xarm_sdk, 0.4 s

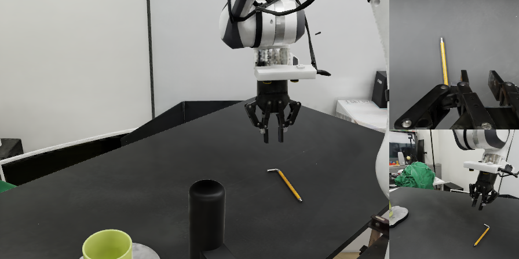R 462 -272 143, -26 18 -95, 59 81 -1, 32. Camera -108 513 625, 66 -61 -43, -68 -74 0
arm.set_servo_cartesian([461.5, -271.8, 142.9, -179.2, -18.5, 143.4])
arm.set_gripper_position(312)

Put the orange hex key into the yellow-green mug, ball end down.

arm.set_servo_cartesian([473.9, -321.9, 112.9, -179.1, -20.8, 147.2])
